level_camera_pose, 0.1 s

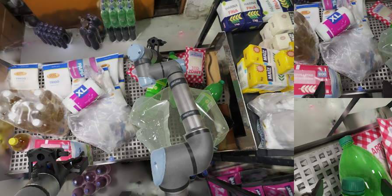R 105 981 522, 51 81 28, 85 -41 -34, 87. L -260 669 5, -1 89 46, 100 0 3, 87. Camera 1082, 0 96 29, 100 0 0
R526745381551581528585459466087 L435667251499589546600500503087

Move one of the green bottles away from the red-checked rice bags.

R526745381551581528585459466084
